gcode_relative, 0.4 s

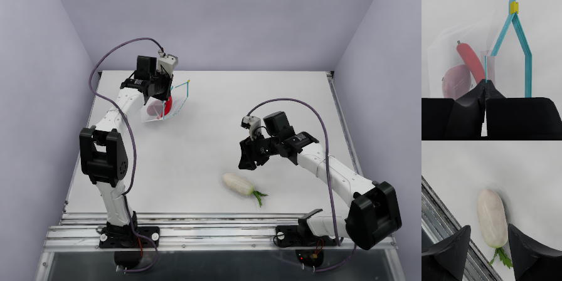R 226 -95 137, 22 66 -72, 68 -63 -37, 50. L 503 185 176, 67 -33 -67, -44 -90 1, 1. Camera -170 29 967, 50 -1 -86, -1 -100 0

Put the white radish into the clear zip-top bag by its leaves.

T1 G91 G1 X-27.6 Y-16.8 Z3.0 A-6.4 B-5.4 C5.7 S50.5
T2 G91 G1 X-0.2 Y-0.3 Z1.8 A0.1 B-0.2 C-0.4 S0.0
